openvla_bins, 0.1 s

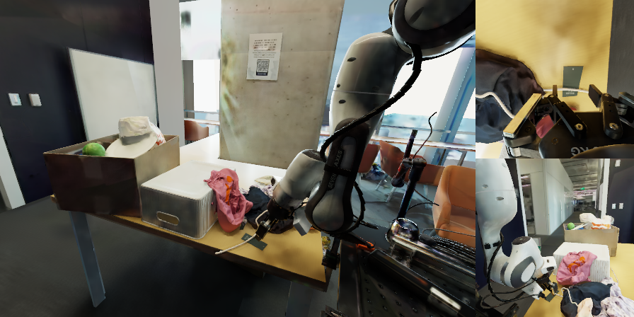R 88 265 667, -34 80 49, -58 22 -78, 59. Camera 503, 5 -95 -31

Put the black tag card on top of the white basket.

127 131 129 128 128 128 168
